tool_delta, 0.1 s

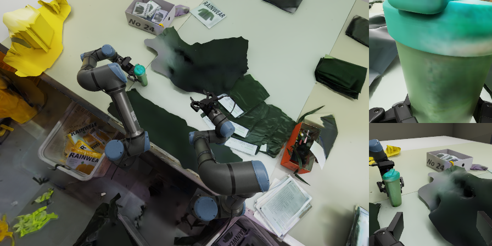R 75 1029 549, -49 26 83, 86 0 51, 88. L -309 1255 799, 81 31 -50, -52 0 -85, 64. Camera 1334, 0 94 33, 100 0 0

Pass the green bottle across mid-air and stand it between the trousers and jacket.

R500500500500500500500 L500500500500500500466
